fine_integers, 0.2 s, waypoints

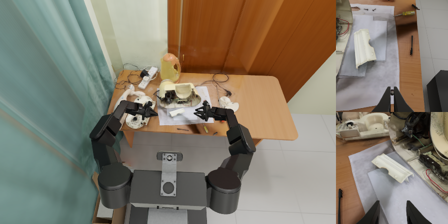R 574 -165 103, 31 87 -39, 93 -37 -7, 29. L 532 108 116, 6 -88 -48, -100 -8 4, 3. Camera -139 -5 1194, 54 3 -84, 4 -100 0
57398,-16507,10254,-18255,-11810,-11510,2872,53228,10805,11634,16483,-14826,9447,313

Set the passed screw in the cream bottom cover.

58274,-18764,9280,-19722,-11473,-11242,3036,53509,12415,11808,17451,-15542,8801,33
